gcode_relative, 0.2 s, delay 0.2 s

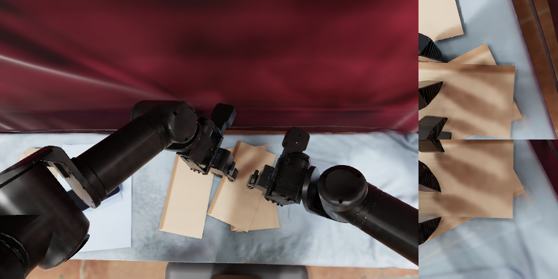R 281 -55 19, 7 18 -98, -37 -91 -20, 32. L 315 34 19, -11 -28 -95, -36 -88 30, 26. Camera 149 46 797, 33 5 -94, 2 -100 -4

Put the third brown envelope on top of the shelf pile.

T1 G91 G1 X-0.2 Y0.1 Z16.8 A-0.1 B0.1 C0.0 S30.2
T2 G91 G1 X-0.1 Y-0.1 Z17.0 A0.1 B0.0 C-0.2 S25.4
